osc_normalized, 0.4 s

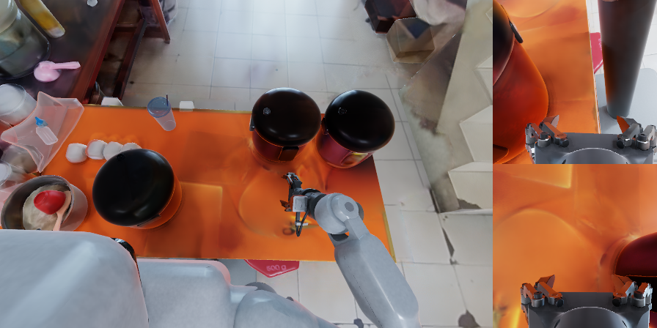R 336 -319 142, 42 27 -87, 90 -1 43, 88. L 96 272 85, 12 -60 -79, -98 4 -17, 89. Camera 107 -175 931, 38 -1 -92, 3 -100 2

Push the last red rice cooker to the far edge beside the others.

[0.000, 0.000, 0.000, 0.000, 0.000, 0.000, -1.00, 0.248, 0.151, -0.142, 0.257, -0.358, -0.322, -1.00]
